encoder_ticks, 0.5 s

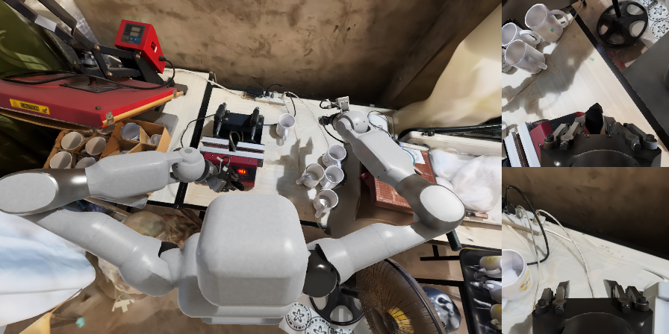R joints -118 -27 77 93 110 -39 17, 639 -370 173, 62 2 -79, 19 -97 12, 50. L joints -83 -45 105 -132 -52 11 37, 300 13 194, 7 -47 -88, -74 57 -36, 26. Camera 11 -29 1108, 37 0 -93, 1 -100 1
705,1745,2924,3107,3296,1602,2242,50,1107,1536,3245,546,1457,2174,2470,26

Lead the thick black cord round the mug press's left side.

705,1745,2924,3107,3296,1603,2242,50,1236,1751,3449,515,1771,2039,2401,0
